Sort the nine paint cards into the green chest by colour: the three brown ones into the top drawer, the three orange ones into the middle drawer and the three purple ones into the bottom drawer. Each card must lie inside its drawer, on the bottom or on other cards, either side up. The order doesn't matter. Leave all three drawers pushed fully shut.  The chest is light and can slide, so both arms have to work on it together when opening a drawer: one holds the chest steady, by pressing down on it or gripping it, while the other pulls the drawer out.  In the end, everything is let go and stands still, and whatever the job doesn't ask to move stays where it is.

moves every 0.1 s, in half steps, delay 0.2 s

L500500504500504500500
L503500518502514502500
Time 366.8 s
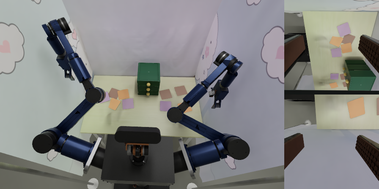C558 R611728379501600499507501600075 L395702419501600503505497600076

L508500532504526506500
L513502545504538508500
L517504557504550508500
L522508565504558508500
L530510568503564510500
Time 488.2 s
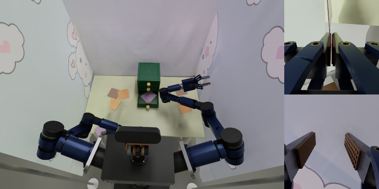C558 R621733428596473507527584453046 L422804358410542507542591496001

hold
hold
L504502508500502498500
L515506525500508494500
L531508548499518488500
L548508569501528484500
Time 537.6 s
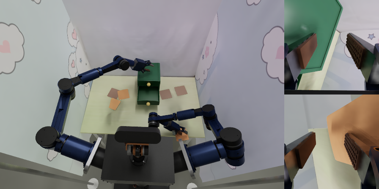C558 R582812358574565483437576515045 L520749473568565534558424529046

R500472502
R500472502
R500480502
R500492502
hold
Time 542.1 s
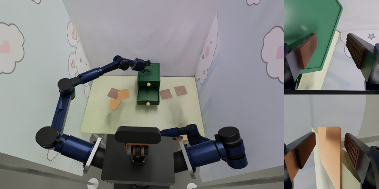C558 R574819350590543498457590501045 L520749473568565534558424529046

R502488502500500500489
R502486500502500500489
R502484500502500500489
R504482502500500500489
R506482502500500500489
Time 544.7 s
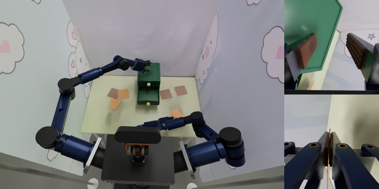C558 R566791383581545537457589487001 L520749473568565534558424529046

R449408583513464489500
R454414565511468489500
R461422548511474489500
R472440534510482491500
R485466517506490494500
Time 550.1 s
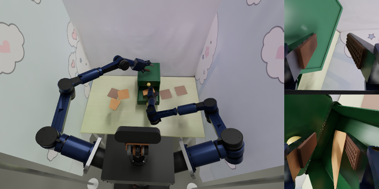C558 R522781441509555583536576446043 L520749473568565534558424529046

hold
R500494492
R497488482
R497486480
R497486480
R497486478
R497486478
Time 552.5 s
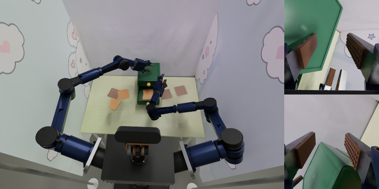C558 R550750456541516590540585466046 L520749473568565534558424529046

R619386507537538474500
R570432498521524483500
R524476499508508494500
R502498500
hold
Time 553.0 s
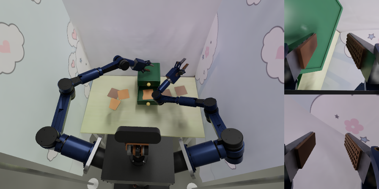C558 R583721463568476569551584479046 L520749473568565534558424529046

hold
hold
R514486503504504496500
R546454507511516483500
R578424506518528469500
R588410497520534465500
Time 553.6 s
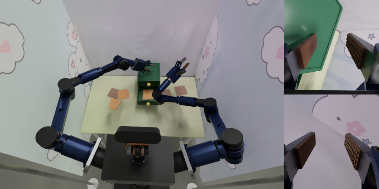C558 R585718463569471566553583481046 L520749473568565534558424529046

R576418490516532467500
R548446491511522477500
R518480497506508492500
hold
hold
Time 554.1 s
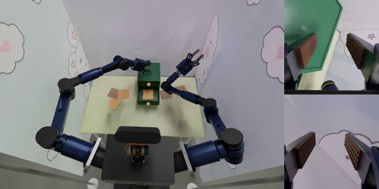C558 R603699463572444542568570476046 L520749473568565534558424529046

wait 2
L477506515507502510500
L419520555520506535500
L349524595529508560500
L304510609530508572500
L303494595524504569500
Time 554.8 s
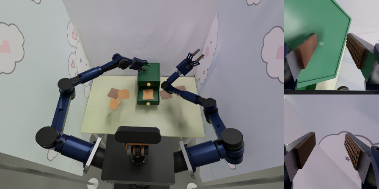C558 R603699462572444541568569476046 L506753480556574538573435519046

L365488560513500545500
L451492521503498516500
L494498502
hold
hold
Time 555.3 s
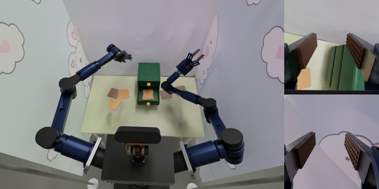C558 R603699462572444541568569476046 L472752497523584549594468510046

hold
L494516494498502504500
L478562471493506520500
L459616440486510539500
L441652411481514553500
L422662390480516565500
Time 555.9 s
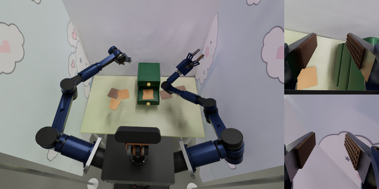C558 R603699462572444541568569476046 L468761492515588545598480508046

L413652377478520571500
L411628371478522573500
L419598370482522569500
L433568380485520563500
L448540395487518557500
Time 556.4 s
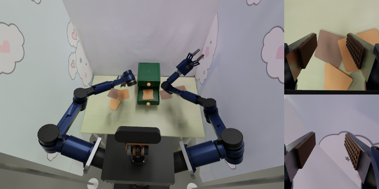C558 R603699462572444541568569476046 L444799461461587529589544490046

L469522412491516547500
L482510435496512532500
L492504460497508518500
L497502486498502506500
hold
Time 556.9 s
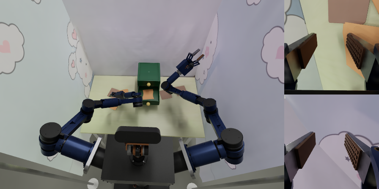C558 R603699462572444541568569476046 L433806438431565531560576474046

hold
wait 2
L500512500
L502524500
L502520498
L502514498
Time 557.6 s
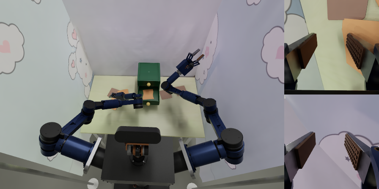C558 R603699462572444541568569476046 L433808437430564531559577473046

L500516498
L500516498
L500512500
L500508500
L500506498
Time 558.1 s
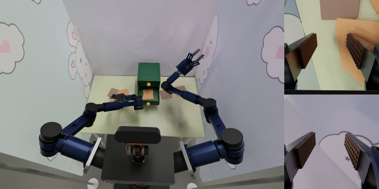C558 R603699462572444541568569476046 L433812437430564531559577473046

L497504488
L495502476
L493500474
L493500474
L493502474
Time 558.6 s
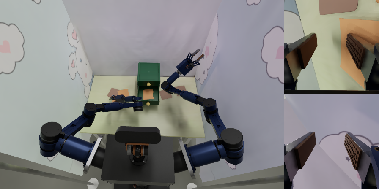C558 R603699462572444541568569476046 L432813434430564531558577474046

L493502474
L493500474
L495500474
L495502474
L493502474
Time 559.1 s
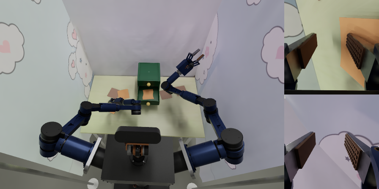C558 R603699462572444541568569476046 L431813427430564531558577474046

L493500474
L493500474
L493502474
L495500474
L494500472
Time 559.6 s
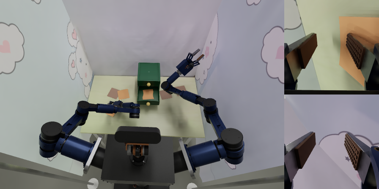C558 R603699462572444541568569476046 L429813420430564531558577474045

L493502474
L493502474
L494500472
L494500472
L493502474500498500500
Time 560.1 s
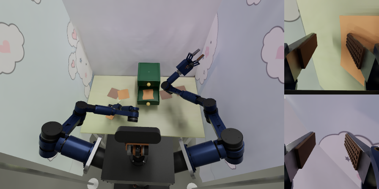C558 R603699462572444541568569476046 L427813413430564531558577474045

L493500474500496500500
L492500472500494500500
L494502472
L495500474498496500500
L497500484
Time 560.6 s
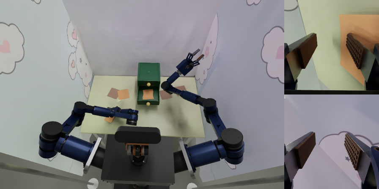C558 R603699462572444541568569476046 L426813405429564529559577476045

L497500486500496500500
L493500476502494500500
L492502472500494500500
L494502472500492500500
L497500484
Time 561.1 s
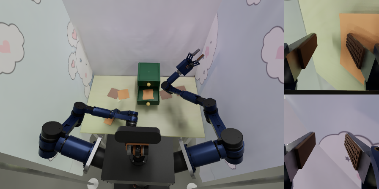C558 R603699462572444541568569476046 L424813399427564526560577478045

L497500484500498500500
L495500476500494500500
L493500474498492500500
L493500474500494500500
L497500484
